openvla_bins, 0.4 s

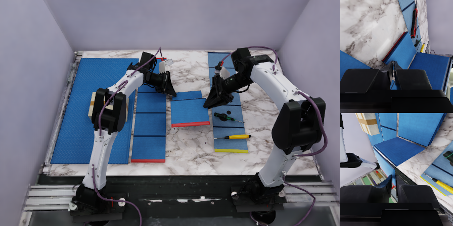R 149 -36 800, -73 38 57, 68 34 64, 9. L 18 -97 986, 85 20 48, 48 4 -87, 0. Camera 851, 0 -49 -87

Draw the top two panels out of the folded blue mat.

130 165 127 128 128 127 0 128 128 128 128 128 128 0
